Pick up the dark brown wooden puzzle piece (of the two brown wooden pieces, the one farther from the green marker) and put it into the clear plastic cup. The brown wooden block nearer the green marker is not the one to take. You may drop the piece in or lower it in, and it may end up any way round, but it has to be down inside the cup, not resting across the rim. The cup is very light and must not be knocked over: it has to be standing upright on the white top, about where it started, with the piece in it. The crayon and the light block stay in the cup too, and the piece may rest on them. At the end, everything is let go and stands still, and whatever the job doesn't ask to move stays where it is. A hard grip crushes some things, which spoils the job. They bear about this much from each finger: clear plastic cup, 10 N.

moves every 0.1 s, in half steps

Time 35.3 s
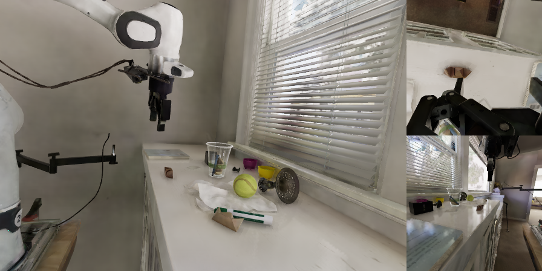C506 R466519435492596525454474585088e368437360

R504504498499488499464
R508506500498476496464
R515512498495462493466
R524514495494454492477
R530516495493450490487
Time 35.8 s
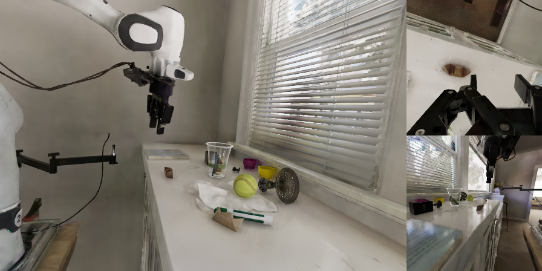C506 R467522435490597522440477576053e370437361

R534516496493448490500
R534518496493446490500
R535518497494446489500
R535518497494446489500
R534518496494446489500
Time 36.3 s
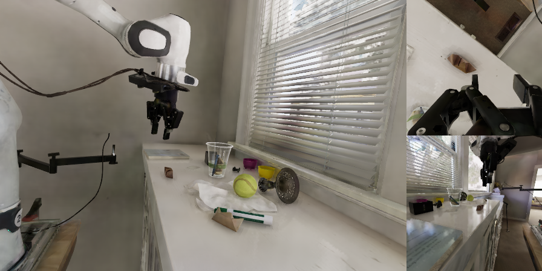C506 R470526434489598515417483554052e376435363

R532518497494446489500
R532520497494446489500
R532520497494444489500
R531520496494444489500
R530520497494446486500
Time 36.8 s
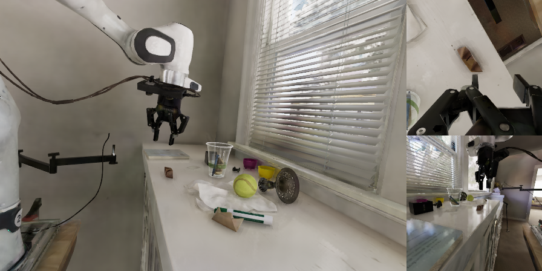C506 R473530433491599509404488527052e381435365

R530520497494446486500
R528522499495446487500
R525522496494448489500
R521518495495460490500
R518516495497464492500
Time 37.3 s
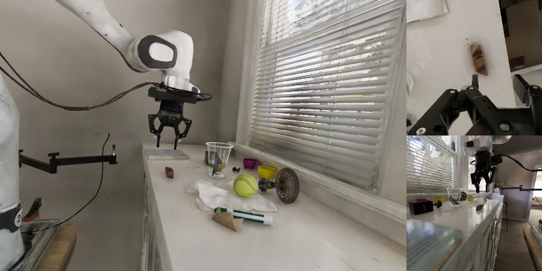C506 R476535434495600503400495495052e384434366

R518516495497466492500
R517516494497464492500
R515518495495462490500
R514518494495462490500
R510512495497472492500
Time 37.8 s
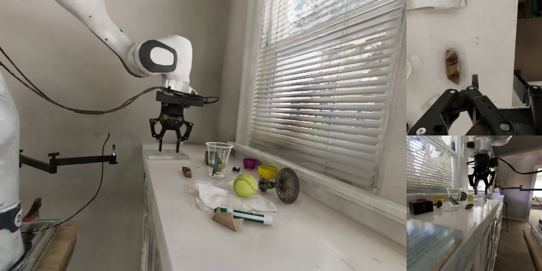C506 R478537434498600500403498474052e386434367

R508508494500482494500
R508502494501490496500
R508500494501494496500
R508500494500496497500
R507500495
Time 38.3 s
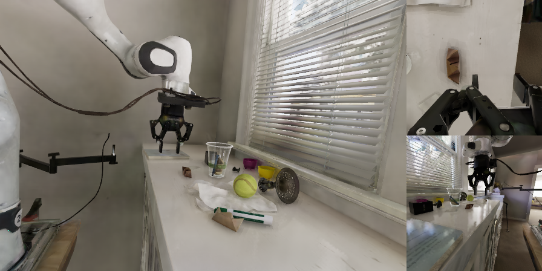C506 R478538433498600500405499470052e386434367

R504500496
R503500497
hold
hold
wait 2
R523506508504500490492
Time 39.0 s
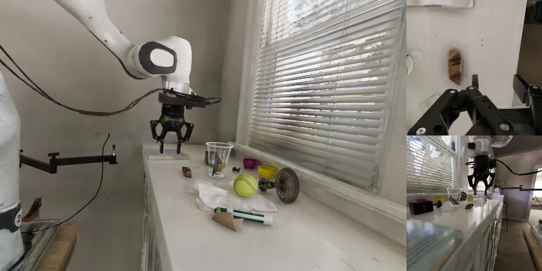C506 R479538433500600500405500469051e386434367

R546512515506502481492
R559526519507502474494
R563538520507504474500
R544534514505506483500
R536542508504506487500
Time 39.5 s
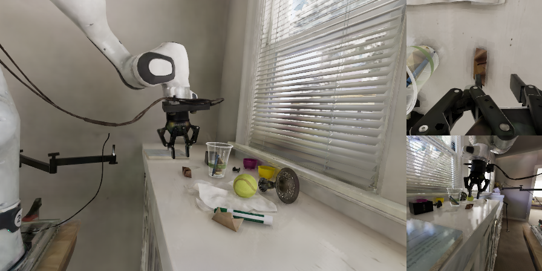C506 R488542437515599506407516468044e388434368

R530542506501506490500
R528542505501506490500
R523536502501508493500
R520532502500508497500
R516528501500506500500
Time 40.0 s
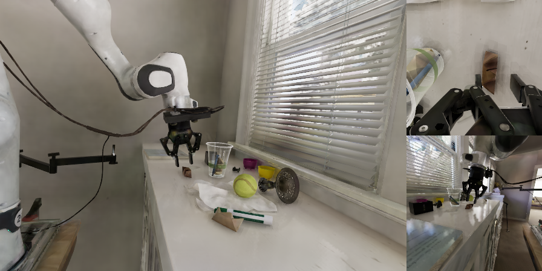C506 R491548438520598507407521468044e391434371

R516526501500506500500
R514524499500506500500
R511522500500506500500
R511522500499506501500
R510522498499506501500
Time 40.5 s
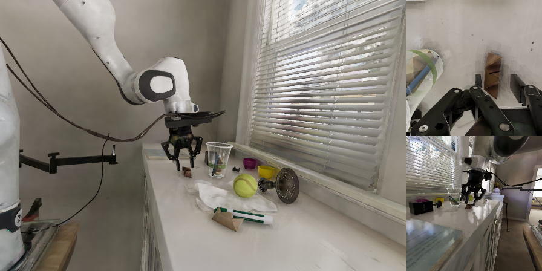C506 R492551438520598507408521468044e394434373

R510518498499506501500
R510514498500506500500
R510510498500506500500
R508506497500506500500
R507506495499506501500
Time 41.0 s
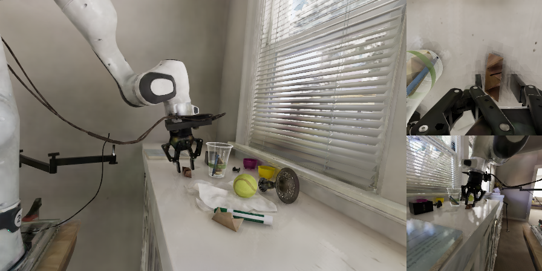C506 R493553439520598507407521468044e395434374

R507506495499506501500
R506506497
R506504500
R504500504
R503498506
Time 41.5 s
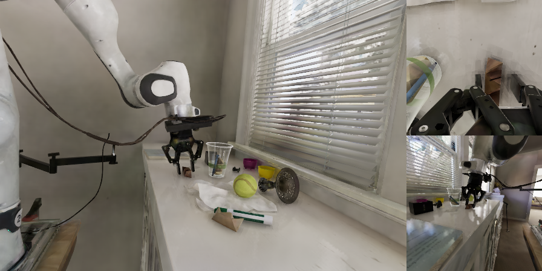C506 R493554438519598507407520471044e395434374

R504496504
R503496503
hold
hold
hold
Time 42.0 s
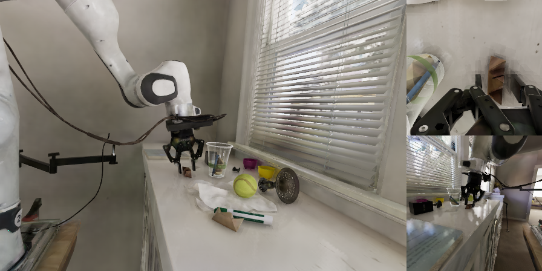C506 R494553438520598507407521471044e396434375

hold
hold
R499500499500500500460
R499500499500500500460
R499500499500500500460
R499500499500500500469
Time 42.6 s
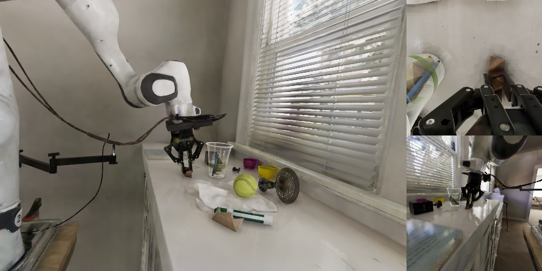C506 R494553438520598507407521471022e396434375

R499500499500500500478
R499500499500500500478
R499500499500500500478
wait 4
R497478497
R496456499
R496412499
R497372500
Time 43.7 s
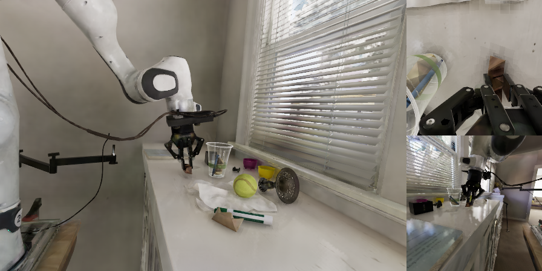C506 R494550438519598506406520471022e394434374

R503346503499500504490
R509336505499498510490
R535352516498498517490
R561374529498496523490
R581424536500496524490
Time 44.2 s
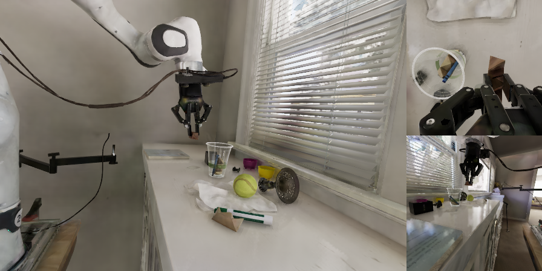C506 R498520437514599501405514472022e390434370

R591470543500496524490
R587504545499496521490
R577516544501494520490
R561514540504494517490
R548506536505494513490
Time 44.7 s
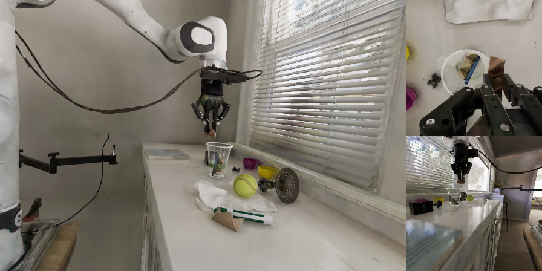C506 R510518439506600498404505472022e404436380

R538500532506494511490
R530498530506494508490
R524500527506494508490
R522502526506496508490
R522502526506496508490
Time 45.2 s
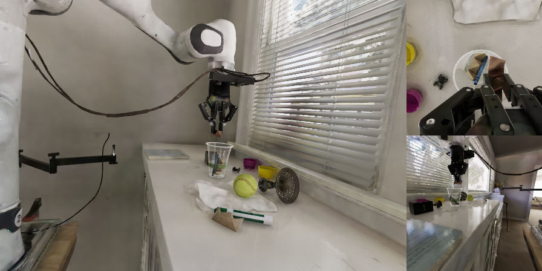C506 R516519441503600497404502472022e410438384

R521504525507496507490
R515502525507494507490
R509502522509494505490
R505500521509494505490
R502498521509494505490
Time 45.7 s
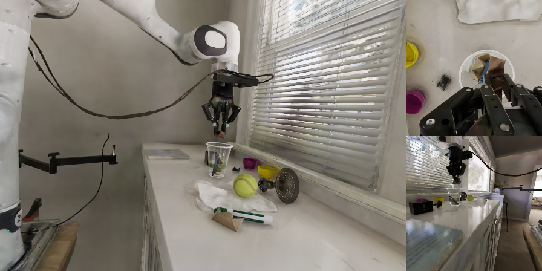C506 R518519442502600496404501472022e413439386

R501498520509496505490
R501500520509496505490
R502500515507496504490
R502502510
R500502506
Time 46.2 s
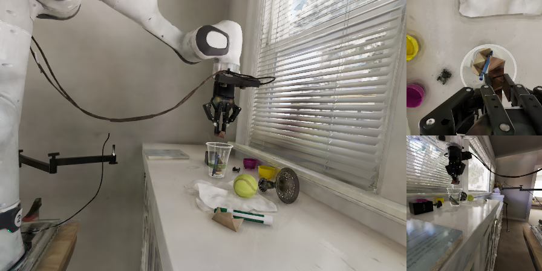C506 R519519444500600500405500470022e414439386

R499500504
hold
hold
hold
hold
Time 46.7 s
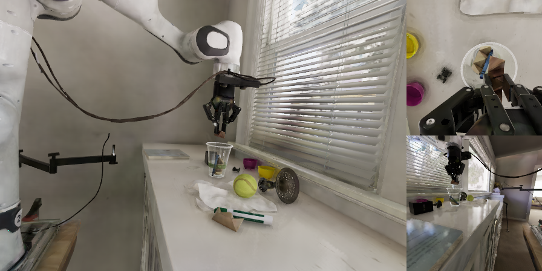C506 R519519445500600500405500470022e414440387

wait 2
R501516501
R503530503
R503540506
R505544507
R506542505
R504536504
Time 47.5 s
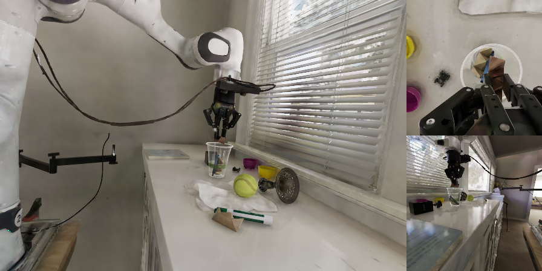C506 R519525445498600499405498470022e416440388

R503532503
R500526503
R500526503
R499526501
R500522503
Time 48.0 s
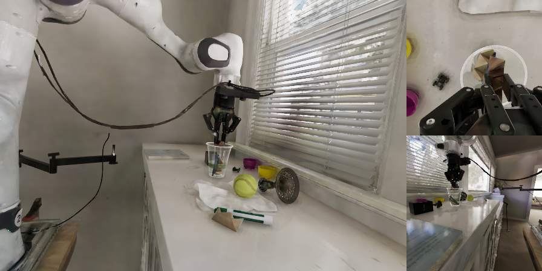C506 R519528445498600499405498470022e416441388

R500518503
R500512503
R500510503
R500508503
R499508501
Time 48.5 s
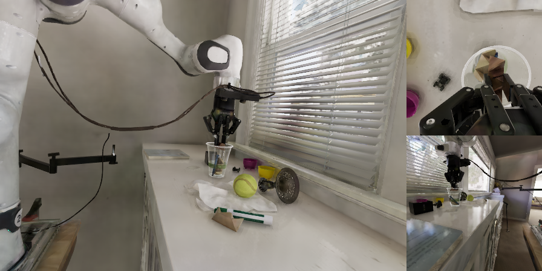C506 R520530445499600500405499470021e416441388

R497504500
R496500499
R496496499
R496494499
R496494499
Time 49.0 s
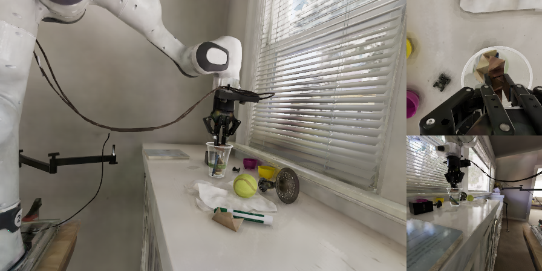C506 R519530445500600500405500470021e416441388

R497496500
hold
hold
hold
hold
R501502499499500501514
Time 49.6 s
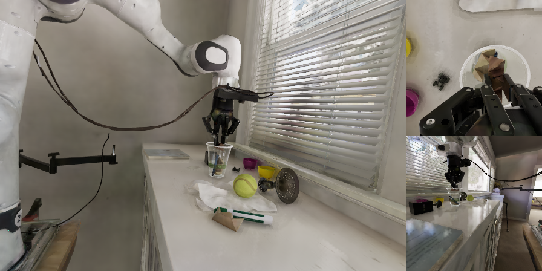C506 R519530445500600501405500470021e415440388

R501502499499500501514
R501502499499500501514
R501502499499500501508
hold
hold
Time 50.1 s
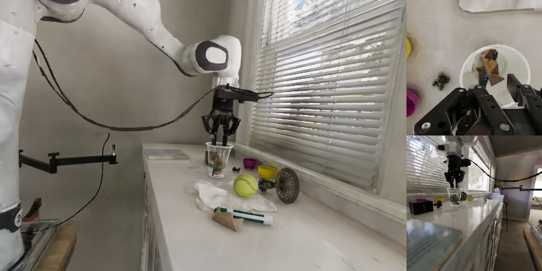C506 R519530445500600500405500470036e415440388

hold
hold
hold
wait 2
R504464501
R504432501
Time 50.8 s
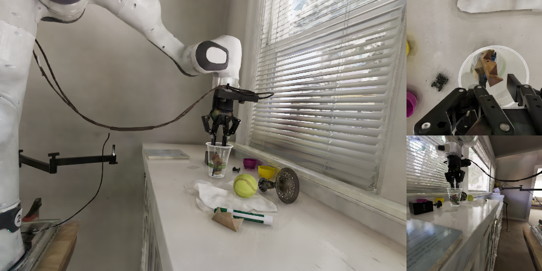C506 R519529445499600500405499470036e416440388

R504396501
R504374501
R501378499500500497540
R500392497500500497540
R500432497500502497540
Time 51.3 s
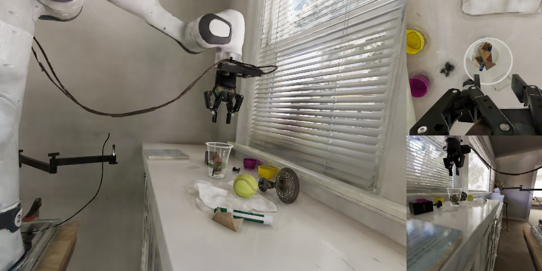C506 R519509445499600501405500470052e414440387

R501464499499502499540
R503488497499502499531
R503498497499500499521
R503500497499500499512
hold
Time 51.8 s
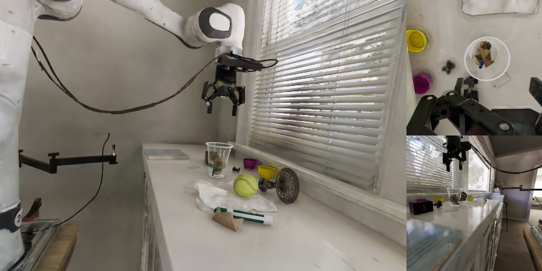C506 R519506445500600501405500470088e414440387

hold
hold
hold
hold
hold
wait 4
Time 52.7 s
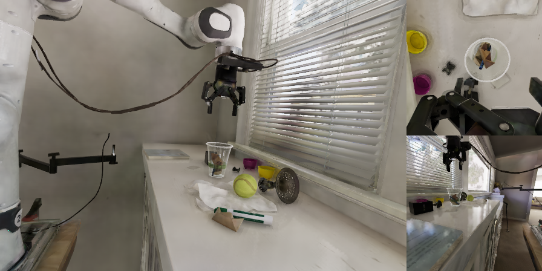C506 R519506445500600500405500470088e414440387

hold
hold
hold
hold
hold
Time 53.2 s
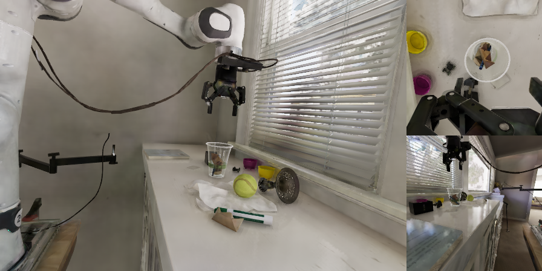C506 R519506445500600500405500470088e414440387

hold
hold
hold
hold
hold
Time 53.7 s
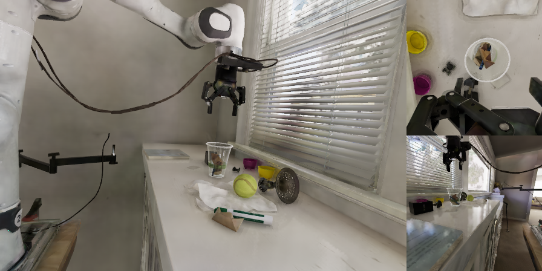C506 R519506445500600500405500470088e414440387

done
